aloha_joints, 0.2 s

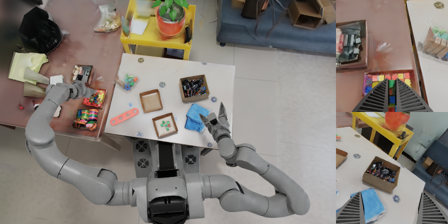R joints -138 -62 66 -168 113 -62 -56, 378 -266 248, 79 0 -61, 30 -88 38, 119. L joints -35 59 150 -78 -100 35 -14, 620 432 87, 40 -13 -91, -30 -95 0, 13. Camera 31 -15 1329, 31 -1 -95, -8 -100 -1
[-0.613, 1.023, 2.622, -1.356, -1.750, 0.605, -0.246, 0.11, -2.409, -1.075, 1.152, -2.929, 1.979, -1.080, -0.986, 0.99]

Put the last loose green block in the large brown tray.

[-0.614, 1.006, 2.616, -1.401, -1.752, 0.599, -0.219, 0.09, -2.409, -1.075, 1.152, -2.929, 1.979, -1.080, -0.986, 1.00]
